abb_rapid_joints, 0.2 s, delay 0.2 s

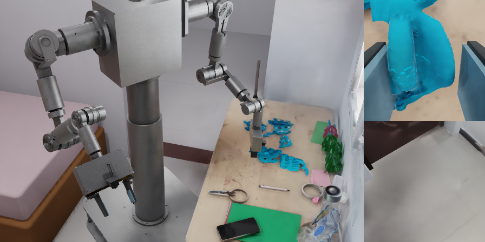R joints 122 -86 69 103 -1 -88 -160, 528 -395 442, 73 1 -68, 2 -100 1, 82. L joints -81 -91 91 -78 2 69 -52, 255 463 53, 1 0 -100, 77 -64 0, 31. Torso joints 197. Base. Camera 1309 -737 1307, -67 48 -56, 59 81 0
T_ROB_R: MoveAbsJ [122.4,-86.5,69.0,102.8,-1.5,-87.7,-160.2], vmax, fine, tool0;
T_ROB_R: g_MoveTo 82.0;
T_ROB_L: MoveAbsJ [-81.3,-91.4,90.9,-77.9,1.8,68.9,-51.7], vmax, fine, tool0;
T_ROB_L: g_MoveTo 31.4;
Set_torso [197.0];
Set_base [0.0,0.0,0.0];

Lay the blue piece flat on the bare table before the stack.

T_ROB_L: MoveAbsJ [-69.0,-94.6,90.2,-82.6,5.2,61.0,-51.3], vmax, fine, tool0;
T_ROB_L: g_MoveTo 26.7;
Set_base [0.1,0.0,-0.2];
